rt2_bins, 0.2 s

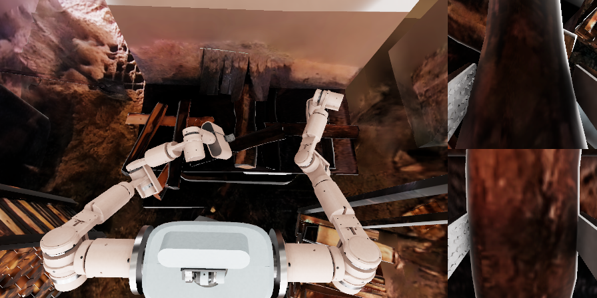R 591 -483 81, -2 -26 -97, -100 0 2, 77. L 441 -60 210, 17 -44 -88, -92 -38 1, 74. Camera 76 -30 1238, 32 0 -95, 2 -100 1

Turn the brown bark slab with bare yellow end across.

0 127 128 128 128 128 129 145 128 128 128 128 128 128 151
